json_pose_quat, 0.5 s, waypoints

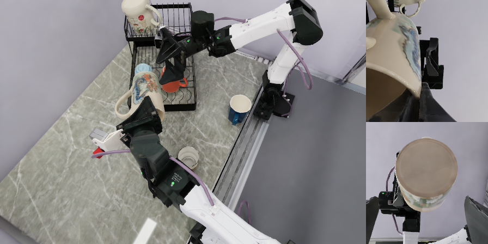R 331 -16 325, 48 88 -1, -2 -1 -100, 86. L 288 131 366, 77 -63 -5, 5 -3 100, 8. Camera 32 390 862, 25 -44 -86, -88 -47 -1
{"right": {"position": [0.331, -0.016, 0.325], "rotation": [0.682, -0.689, 0.179, -0.170], "gripper": 0.086}, "left": {"position": [0.288, 0.131, 0.366], "rotation": [0.623, 0.654, 0.314, 0.292], "gripper": 0.008}}

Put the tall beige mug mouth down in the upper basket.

{"right": {"position": [0.343, 0.040, 0.319], "rotation": [0.686, -0.685, 0.185, -0.158], "gripper": 0.087}, "left": {"position": [0.288, 0.131, 0.365], "rotation": [0.622, 0.655, 0.314, 0.292], "gripper": 0.000}}
